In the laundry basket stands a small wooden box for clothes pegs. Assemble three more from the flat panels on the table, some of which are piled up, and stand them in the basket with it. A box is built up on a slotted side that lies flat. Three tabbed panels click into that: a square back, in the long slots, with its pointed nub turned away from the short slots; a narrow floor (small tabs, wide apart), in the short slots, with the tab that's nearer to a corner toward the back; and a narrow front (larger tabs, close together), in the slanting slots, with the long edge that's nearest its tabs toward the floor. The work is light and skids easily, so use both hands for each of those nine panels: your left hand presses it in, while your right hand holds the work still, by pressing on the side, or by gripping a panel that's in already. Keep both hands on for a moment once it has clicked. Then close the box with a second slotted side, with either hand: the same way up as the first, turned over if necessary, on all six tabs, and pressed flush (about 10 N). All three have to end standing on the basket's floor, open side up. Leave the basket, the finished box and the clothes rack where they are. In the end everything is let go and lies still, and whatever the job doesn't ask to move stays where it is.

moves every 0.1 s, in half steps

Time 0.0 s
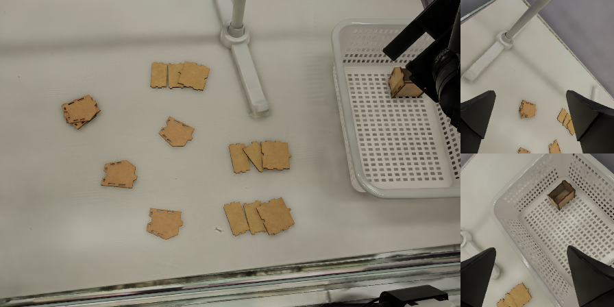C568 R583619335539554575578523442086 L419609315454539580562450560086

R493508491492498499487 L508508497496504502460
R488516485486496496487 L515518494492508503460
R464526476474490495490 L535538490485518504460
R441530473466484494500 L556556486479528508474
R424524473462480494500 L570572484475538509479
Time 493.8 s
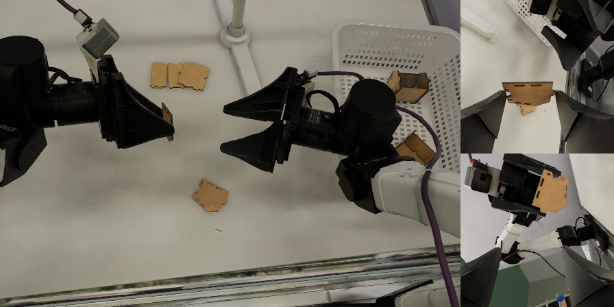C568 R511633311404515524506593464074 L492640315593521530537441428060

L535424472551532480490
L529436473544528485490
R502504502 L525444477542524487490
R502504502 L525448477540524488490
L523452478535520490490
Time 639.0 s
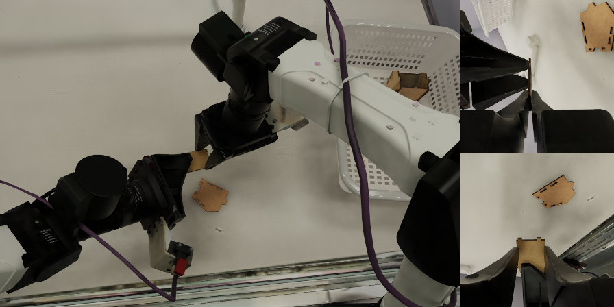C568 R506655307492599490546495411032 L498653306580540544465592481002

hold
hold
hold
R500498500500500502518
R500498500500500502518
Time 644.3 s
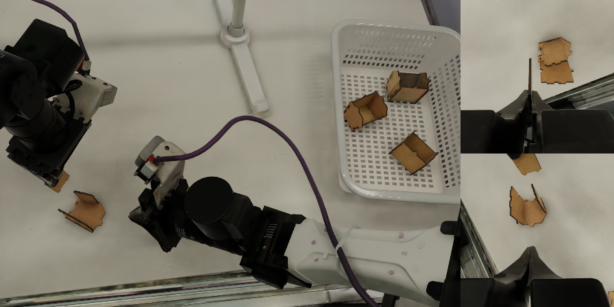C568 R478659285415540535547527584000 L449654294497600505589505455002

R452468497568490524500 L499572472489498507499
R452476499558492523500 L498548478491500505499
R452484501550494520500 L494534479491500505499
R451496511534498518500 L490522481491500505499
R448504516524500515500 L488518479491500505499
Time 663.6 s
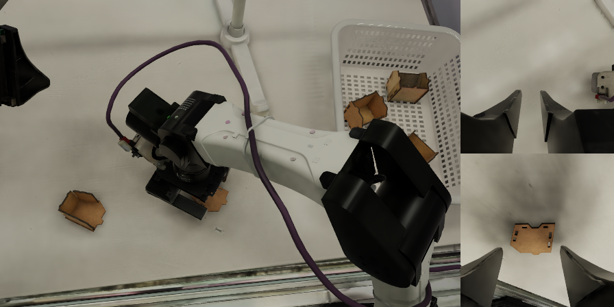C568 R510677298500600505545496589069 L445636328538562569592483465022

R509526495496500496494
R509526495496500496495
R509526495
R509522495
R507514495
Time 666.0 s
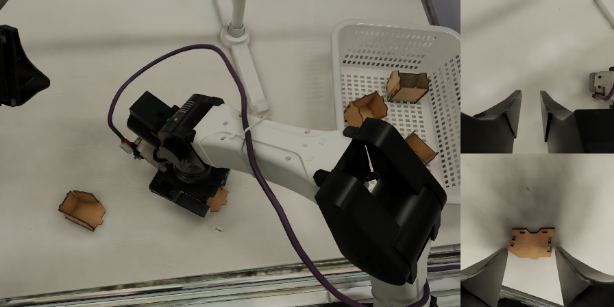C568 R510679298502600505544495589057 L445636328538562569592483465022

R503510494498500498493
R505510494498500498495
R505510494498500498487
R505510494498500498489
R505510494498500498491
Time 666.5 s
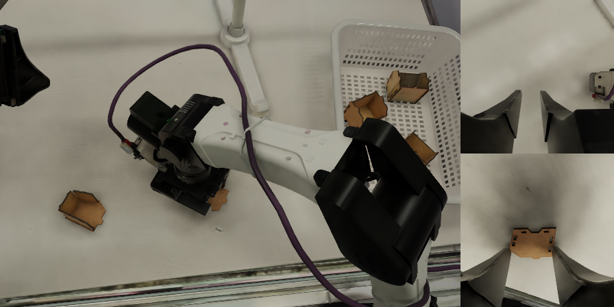C568 R511679298502600505544495589051 L445636328538562569592483465022

R505510494498500498492
R509502491496500496492
R513494487495500493490
R513474487495500493490
R509454489494502495490
R501434494500508504490
R483416506504512517490
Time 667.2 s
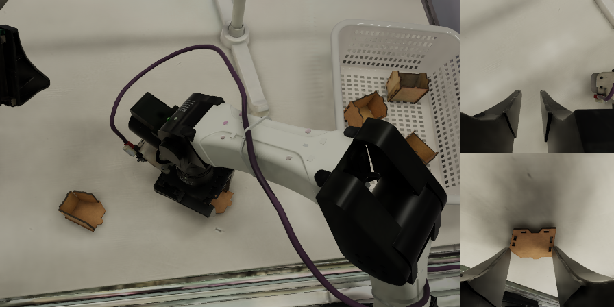C568 R513678297505600502545496589051 L445636328538562569592483465022

R468408517511522531490
R459398524515530544490
R459398526518536554490
R463410522516538558490
R468422519512538558490 L502496502500500498540
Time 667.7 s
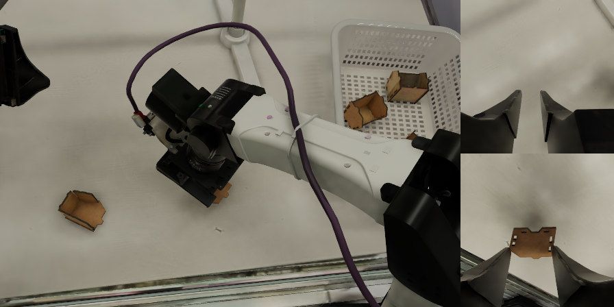C568 R511668299486599509559501581051 L445636328538562569592483465028

R464426520509538559490 L504494502502502498540
R459424522507536563490 L516488502509510495540
R457420521507534565490 L526484501517516492521
R455414523504532569490 L545478495526528487517
R455410525504528571490 L557470490536536484506
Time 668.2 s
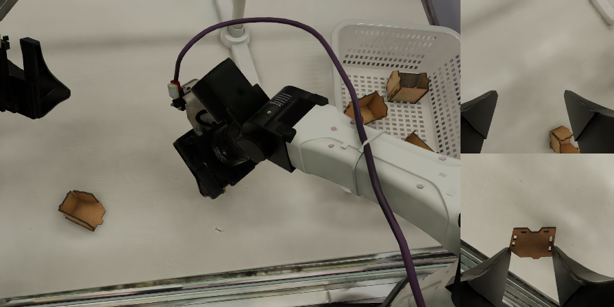C568 R510662301462591515572519566051 L447638326543559568590481460081

R455410523502526571490 L570458486544544483500
R455408521502522573490 L576454484550548482500
R455404521500518574490 L583454481554552482500
R455400521500516574490 L583454479554554484500
R457396521497512576490 L583454479556554484500
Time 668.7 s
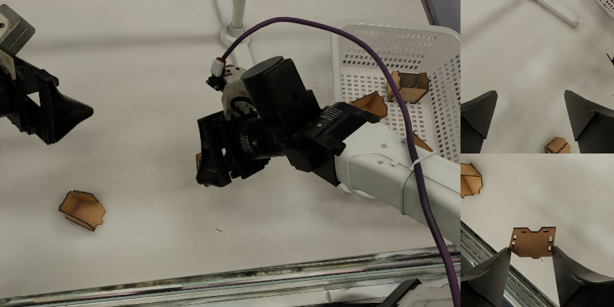C568 R507656303438576520572546552051 L458637322564540565575482437081

R460394520497508576490 L581450479558552486500
R462390516497502578490 L579452475558552486500
R466388516497498576490 L580454471558552488500
R466384512497494576490 L578454470559552491500
R471380511497488576490 L578462469557552490500
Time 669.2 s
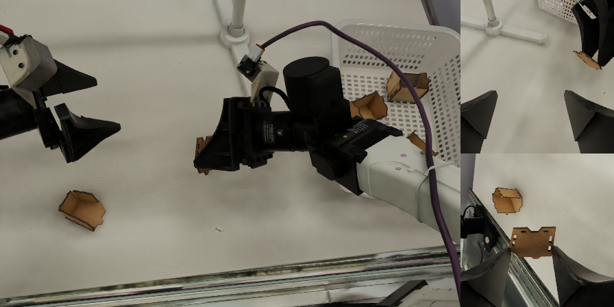C568 R505649306416551519554573541051 L471635317583519552554496416081

R473382507498482574490 L574470468555550492500
R479386506496478572490 L572474466553548492500
R482400502495472566490 L570476466553548494500
R488410497493470560490 L566476467551544494500
R491418493499474548490 L551480474543536497500
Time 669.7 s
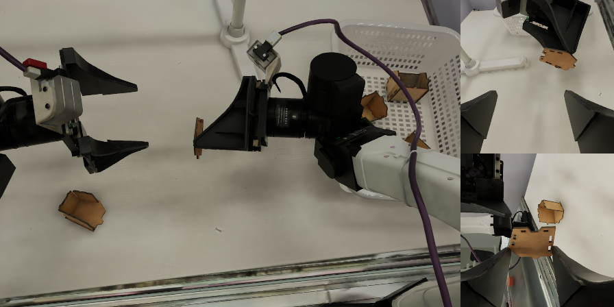C568 R502640308403524511526590535051 L482634313594506533532514406081

R495428491502476536490 L541484474537530496500
R497438492505480529490 L535488478530524497500
R498450496505482523490 L532492481524522499500
R498460500504486519490 L530498483520520498500
R498462502506490515490 L524496487516516500500
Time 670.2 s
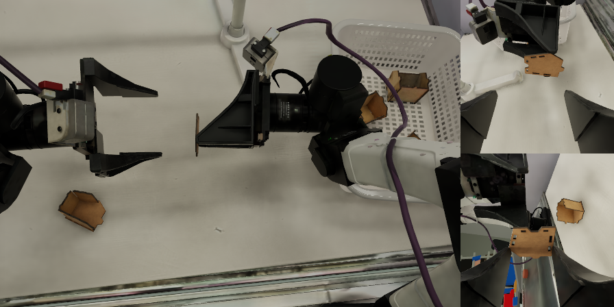C568 R502637308400509501509595530051 L488634310598501519518527405081

R498462504507492513490 L521496490514514500500
R497464506509494511490 L521494490514512500500
R497470510509494509490 L523494493512514499500
R497472510509496507490 L521492496512512499500
R495468509509496507490 L516490498510508499500
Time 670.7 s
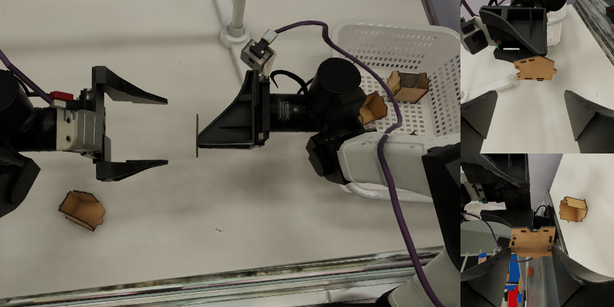C568 R502637308400507499507596528051 L491636308599501513512530405081

R495464508511496507490 L512484501510506497500
R495462508513496508490 L512482503510504497500
R495464508513498508490 L509484505508504497500
R495464509513498508490 L510486503508504499500
R497468508511498505490 L508488503506504499500
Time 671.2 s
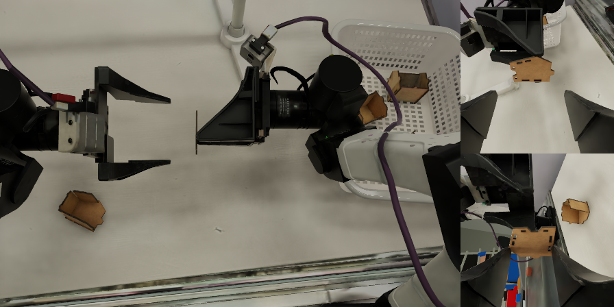C568 R501635309400505498505595530051 L492635308599500512511532406081

R498476504508498503490 L504490502
R500486500 L502496502
R500492498
R502494498
R502494498
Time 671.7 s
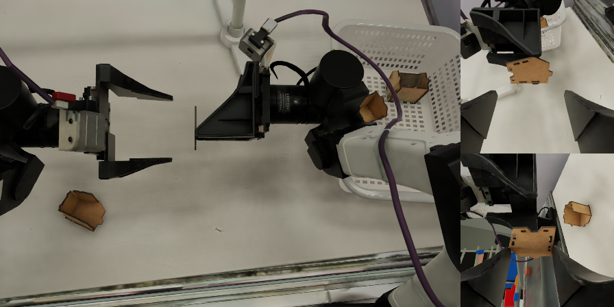C568 R501634309400505498504595532051 L492634308599499511510534406081

R500494498
hold
hold
hold
hold
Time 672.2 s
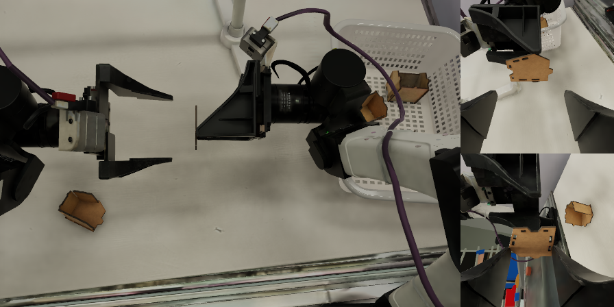C568 R501633309400505498504595532051 L493634308599499511510534407081

hold
hold
L502500502
L506498505500496500500
L515498506
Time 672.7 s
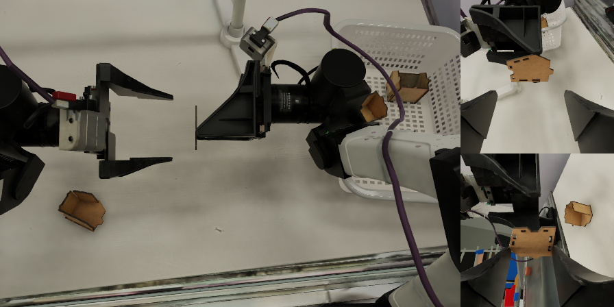C568 R501633309400505498504594533051 L493634308599499510510534407081

L525498507
L531498508
L531500510498494500500
L525502511498492500500
L521504508498492500500
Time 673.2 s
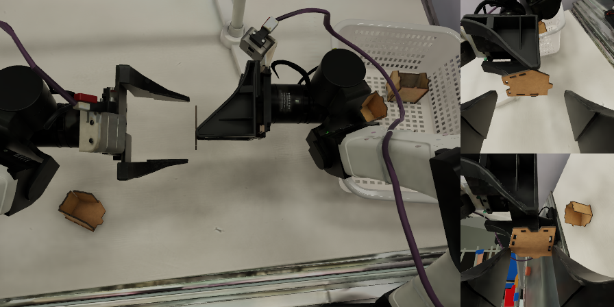C568 R501633309400505498504594533051 L499633308600499509509534407081

L517502508498494500500
L517498508
L515496508
L513496506
L512498503498498500500
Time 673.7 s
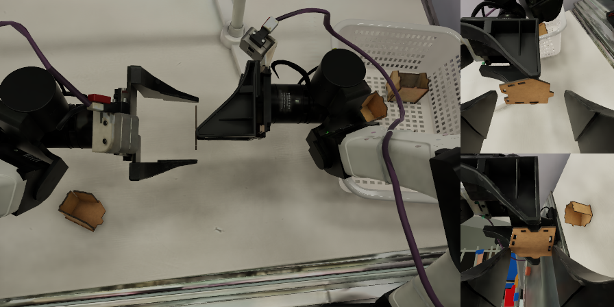C568 R501633309400505498504594533051 L502633308600499509509534407081

L508500505
L503500506
L502500504498496500490
L500500504498496500490
L500500504500496500493
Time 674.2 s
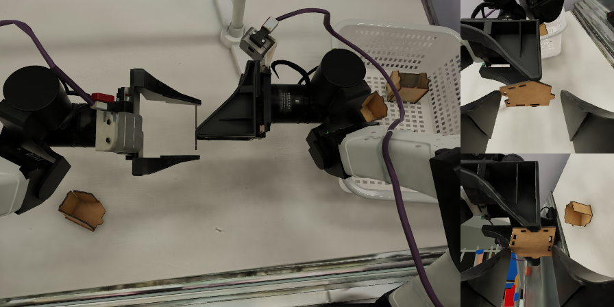C568 R501633309400505498504594533051 L502633309600499510509534407072

hold
hold
hold
hold
hold
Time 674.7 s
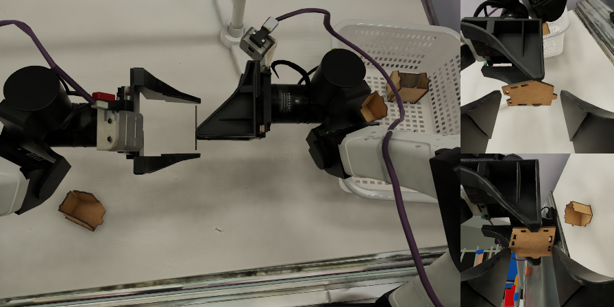C568 R501633309400505498504594533051 L502633309599499511511534407072

L500500498500500500493
L500500496500500500493
L500500496500500500492
hold
L500500498500500500494
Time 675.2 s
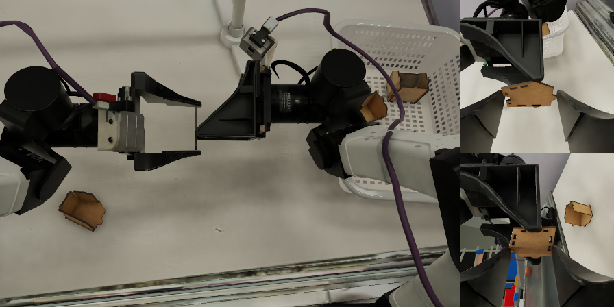C568 R501633309400505498504594533051 L503633309599499511511534407063

hold
L500500498500500500488
L500500498500500500489
L500500498500500500490
L500500498500500500490
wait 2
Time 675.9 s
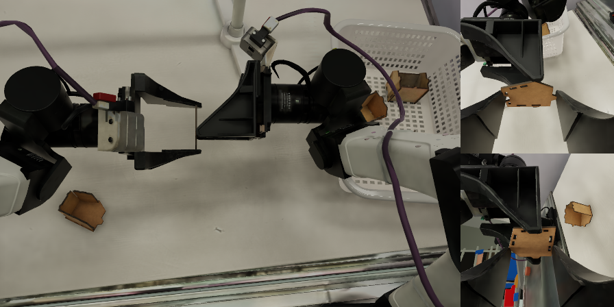C568 R501633309400505498504594533051 L503633309599499511511534407060

R500502500500500500522
R500502500500500500522
R500502500500500500519
hold
L498504500
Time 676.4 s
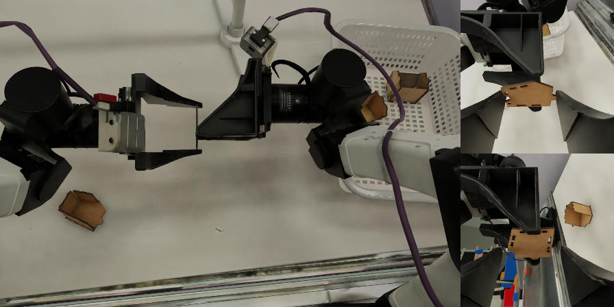C568 R501633309400504498503594533071 L503633309599499511511535407060

L498504500
hold
R508502497
R515502494500496500500
R528504497506500501500 L498500502
R542508503510504501500 L496500500500502500490
R534518504524514501500 L490506499496500502490
R518520500536520500500 L482510498492500503490
R487524487549522497500 L472522495481494508490
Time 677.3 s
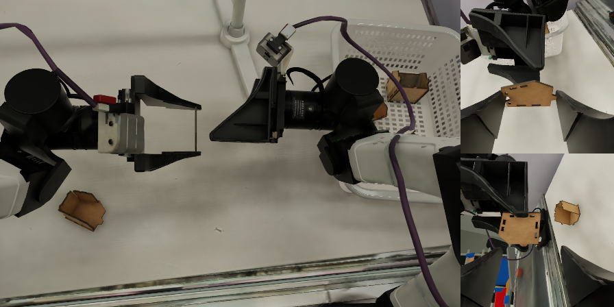C568 R506637310400505502506593537071 L503634308599499511511534407060

R466520480559526497500 L460528496471488511490
R449520474563526495460 L457536489460482516490
R445522474565528495460 L457542487452476519490
R448526480565530493460 L457548485447472524490
R449526484565534491487 L458552483443470526490
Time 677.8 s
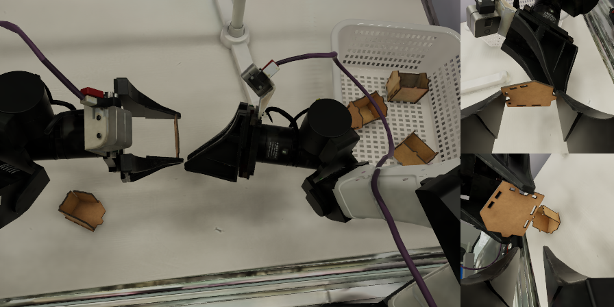C568 R498645303401507514514578561029 L496636306598508520518521404060

R449524486566534489491 L454556483441468528490
R449524486566534489500 L452558482440466530490
R453522485564534487500 L452558482440466532490
R456524483562536483500 L452552482442466532490
R458528477561536481500 L453540485446466532490
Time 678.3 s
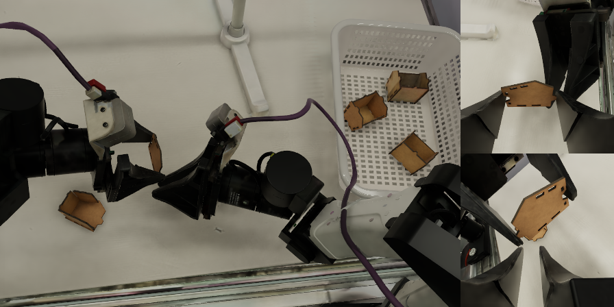C568 R487652294404508528528551582021 L488643301590531531534497406060

R460528475559534478500 L455530487450466533490
R463528474559534476500 L455524485454466533490
R465524474557532476500 L456524483454466533490
R459518471552528482500 L454526477454468535490
R453508473546522487500 L457524475456470537490
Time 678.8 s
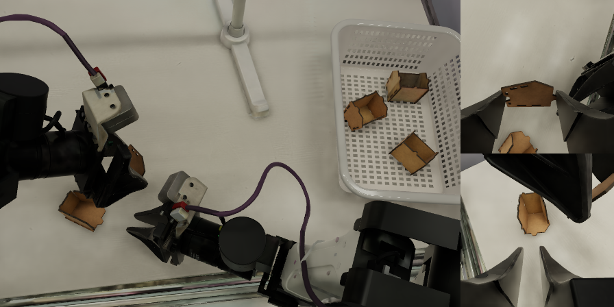C568 R477661281409513540541514590021 L480648298572559536556482419060

R449508484535516496500 L455518473456470537490
R451512492526512503500 L455516471457472539490
R463524508516510504500 L453516471457472541490
R470532515510508503500 L451516468457472541490
R478518514506506505500 L449512468457472543490
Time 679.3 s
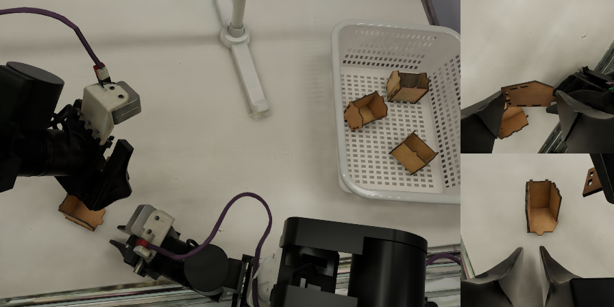C568 R470671279411514544544501590021 L472650294551580531572480433060

R481502512505506507500 L447508468459472544490
R487486509505504509500 L449506468461474546490
R489480507503504508500 L447506468463476546490
R491478505503504508500 L447506466462476548490
R493480505503504508500 L445504466462478550490
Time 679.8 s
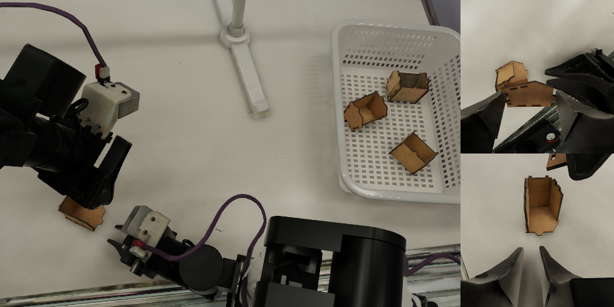C568 R469672280411514545545500589021 L465651290525595519584488447060

R493482505503504508500 L449502470466480549490
R493482505503504508500 L453500473468482549490
R494486503501502506500 L464508482475484541490
R496490502 L473516489480488534490
R498494500 L483528492485492523490
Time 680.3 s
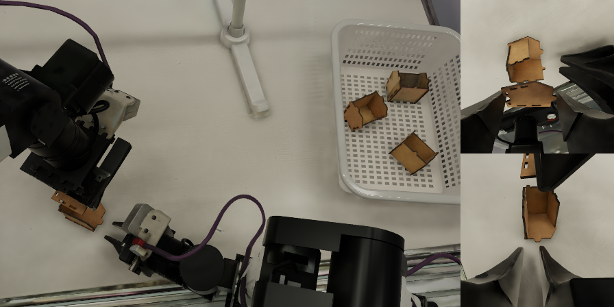C568 R468670281412510546546500589021 L460653288502600507589501455060

L489530495490494515490
L494530495493496509490
L496528496495498508490
L497528492493498507490
L499526492493498505490
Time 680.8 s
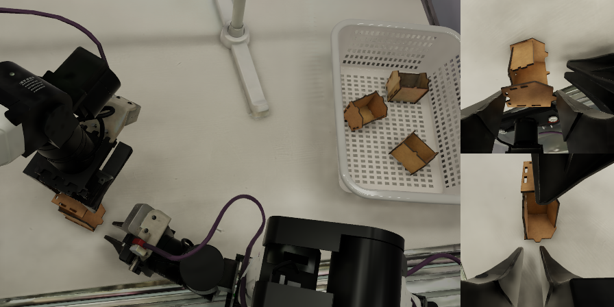C568 R468670281412510546546501589021 L459657288497600504590504456060

L497526490493498505490
L497526490493498505490
L497524490493500505490
L495522489493500505490
L495520487491500505490
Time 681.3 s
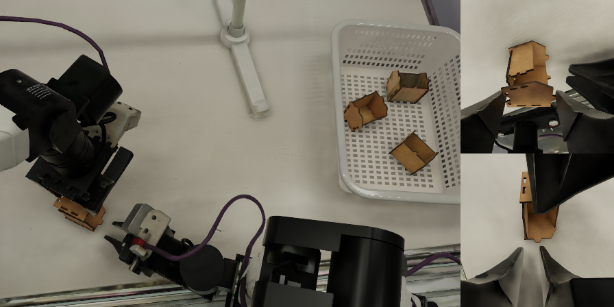C568 R468670281412510546546501589021 L458660287497600503590504457060

L495516487491500505490
L497512490493500505490
L497508492493500505490
L497508492493500505490
L497508490493500505490
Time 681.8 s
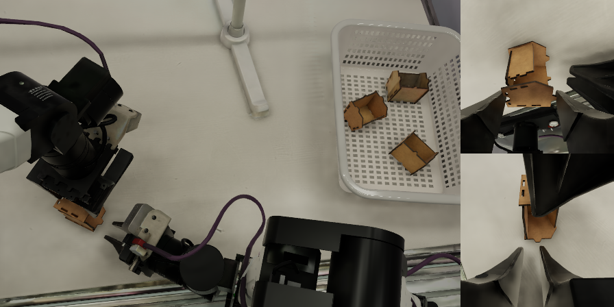C568 R468670281412510546546501589021 L458661287497600503590504457060

L497508490493500505490
L497506492493498505490
L495502491496498504490
L495500493
L497498494
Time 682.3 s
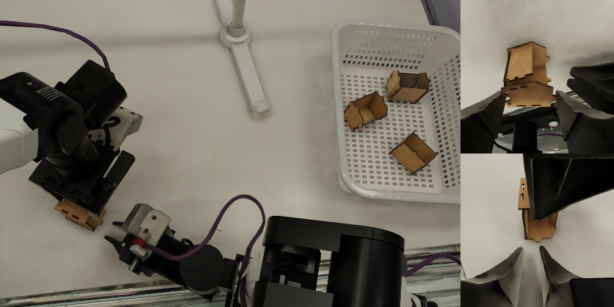C568 R468670281412510546546501589021 L458662287495600501590505457060

L496498496
L498498496
L498498498
hold
hold
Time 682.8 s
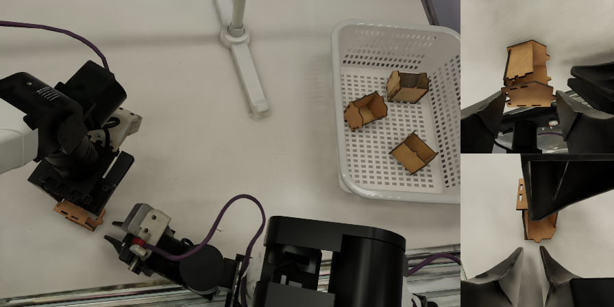C568 R468670281412510546546501589021 L458662286494600500590505457060

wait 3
L500500504
L500502504502498500490
L499504506
L499504506
L500506504502498500490
L500506504
L500506504
L500506504
L500506504
L500506504
L501504506
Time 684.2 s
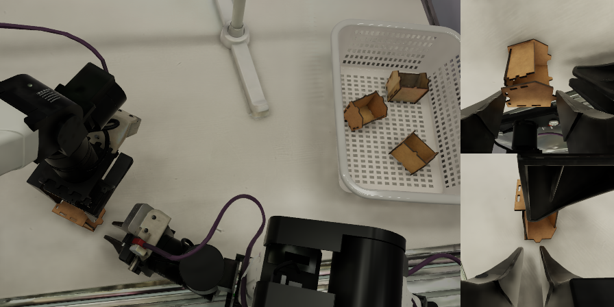C568 R468670281412510546546501589021 L457663286494600500590506457060

L501502506
L502500504
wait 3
L500502502
L502504502502498500490
L502506502
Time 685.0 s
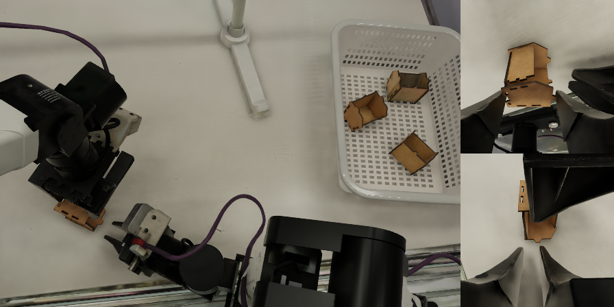C568 R468670281412510546546501589021 L458663287494600501591506458060

L502510502
L498510502
L498510500
L498508500
L500506498
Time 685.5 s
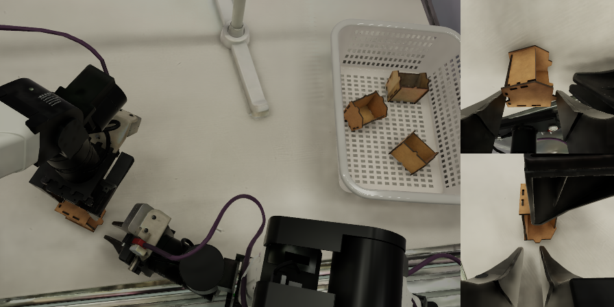C568 R468670281412510546546501589021 L458665287494600502591506458060

L500506500
L502506502
L502512502
L504516502
L502522500498500500490
L502528500496500500490
L502530500
L502532500
L500534498
L500536498
L500536498
L500536498
L500536498
L500536498
L500534498496500502490
L498534496
L500530496
L500528498
L500528498
L500526498
L500526498
L500526498
L500526498
L500526498
L500526498
L500526498
L500526498
L500526498
L500526498
L500526498
L500526498
L500526498
L500526498
L498524496
L496520496
L496514496
L496508498
L498506498
L498502500498500502490
L498502500498500502517
L498504500498500502517
L498504500498500502514
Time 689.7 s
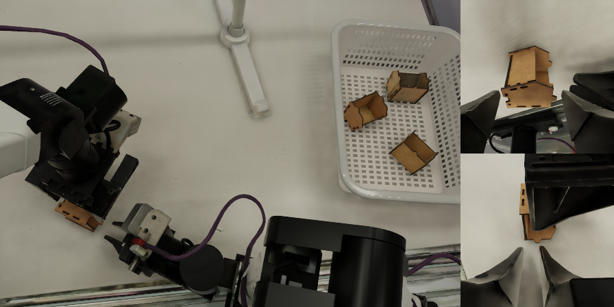C568 R468670281412510546546500589021 L458665287494600502591506459075

hold
hold
hold
hold
L497492494498500502500
L493484487496500502500
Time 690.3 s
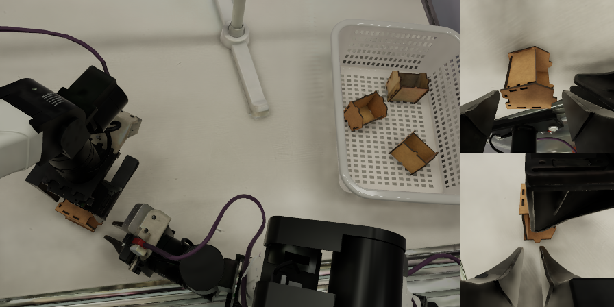C568 R468670281412510546546500589021 L458665287493600501591506459076

L493468489
L495456491
L498448496
L500452500
L502458502
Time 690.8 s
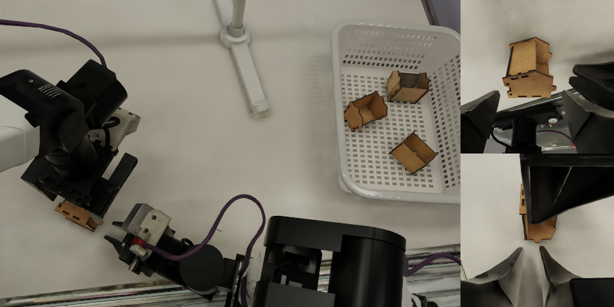C568 R468670281412510546546500589021 L457662286492600499591507458076

L502462502
L503462506504500496500
L505462509504500496500
L503470506
L503474506
